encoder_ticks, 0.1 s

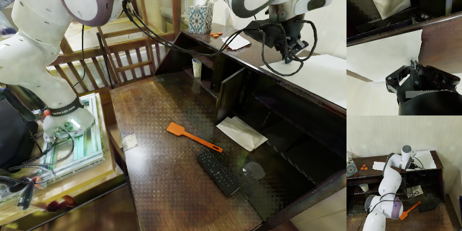R joints -24 52 -3 -52 10 133 -14, 815 -374 272, 45 -12 -89, 27 96 0, 8. Camera 241 -650 523, 26 66 -71, 89 -44 -8
1771,2642,2017,1458,2160,3556,1890,8

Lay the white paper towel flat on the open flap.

1771,2626,2016,1451,2161,3547,1891,0
